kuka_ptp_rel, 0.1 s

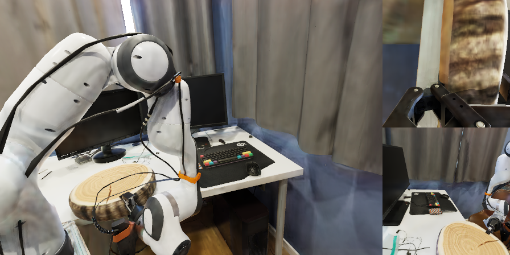R joints -13 45 -3 -146 74 96 -102, 248 179 40, -3 100 -9, -1 9 100, 67. Camera 61 -472 533, 63 71 -32, 72 -68 -9

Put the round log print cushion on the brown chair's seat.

PTP_REL {A1 0.31, A2 -3.96, A3 -0.50, A4 -0.57, A5 -2.27, A6 -0.58, A7 3.08}
GRIP(26.8)
